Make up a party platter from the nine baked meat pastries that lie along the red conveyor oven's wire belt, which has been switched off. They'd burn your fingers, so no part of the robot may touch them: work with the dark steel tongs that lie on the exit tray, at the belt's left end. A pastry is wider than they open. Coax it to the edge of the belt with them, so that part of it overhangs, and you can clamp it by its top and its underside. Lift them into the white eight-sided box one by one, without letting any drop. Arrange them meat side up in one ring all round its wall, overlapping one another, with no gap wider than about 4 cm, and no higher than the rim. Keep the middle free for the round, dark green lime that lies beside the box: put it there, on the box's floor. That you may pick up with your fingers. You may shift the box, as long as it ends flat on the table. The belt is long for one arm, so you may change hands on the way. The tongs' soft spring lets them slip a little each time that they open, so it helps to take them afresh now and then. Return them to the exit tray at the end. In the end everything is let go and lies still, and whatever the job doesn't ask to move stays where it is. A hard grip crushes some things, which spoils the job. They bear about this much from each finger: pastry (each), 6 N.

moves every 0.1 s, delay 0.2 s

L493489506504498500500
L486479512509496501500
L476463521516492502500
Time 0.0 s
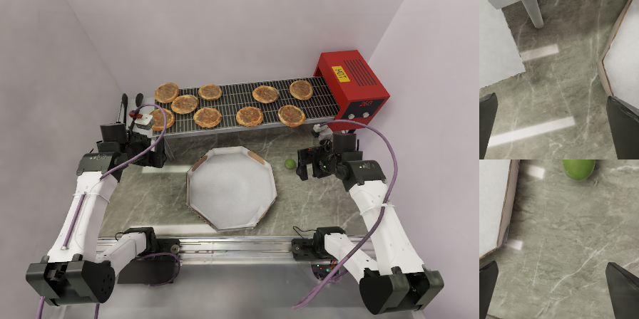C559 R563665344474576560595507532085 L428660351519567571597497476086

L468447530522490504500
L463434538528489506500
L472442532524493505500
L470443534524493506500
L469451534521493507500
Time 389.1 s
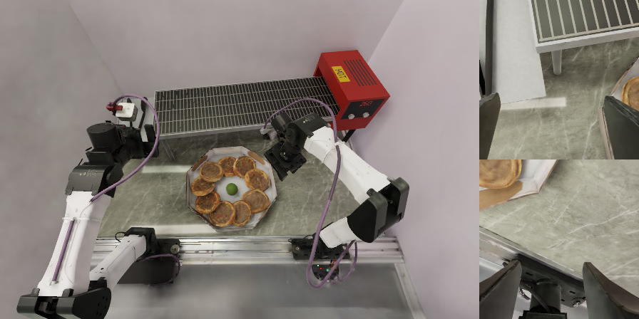C559 R543668338492599510580501559050 L425641353504544590600500495081

R503498500
hold
hold
hold
hold
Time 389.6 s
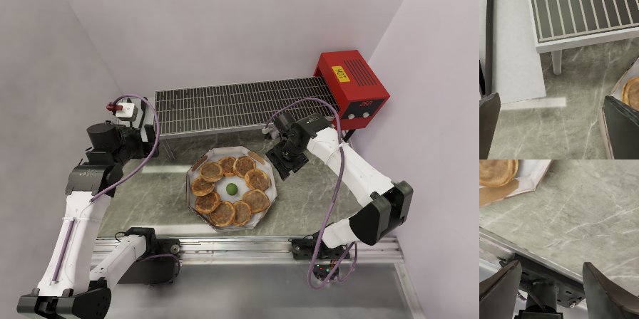C559 R544667338491599511580500560050 L425641353504544590600500495081

hold
hold
hold
hold
hold
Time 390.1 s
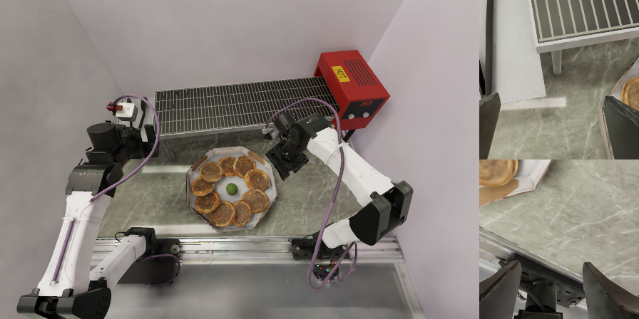C559 R544667338491599511580500560050 L425641353504544590600500495081

hold
hold
hold
hold
hold
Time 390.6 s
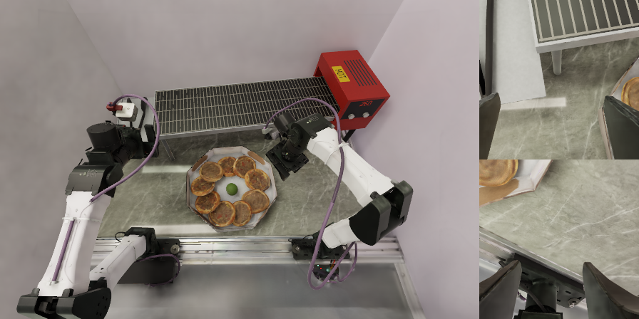C559 R544667338491599511580500560050 L425641353504544590600500495081

hold
hold
hold
hold
hold
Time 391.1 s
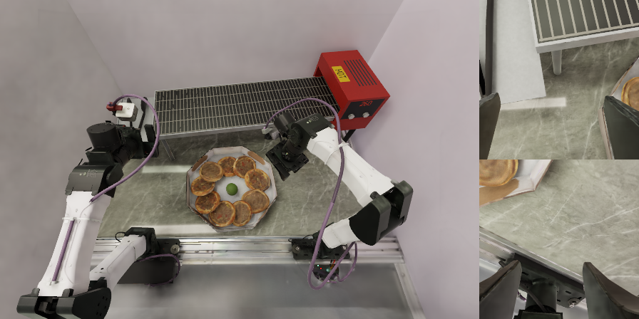C559 R544667338491599511580500560050 L425641353504544590600500495081

done
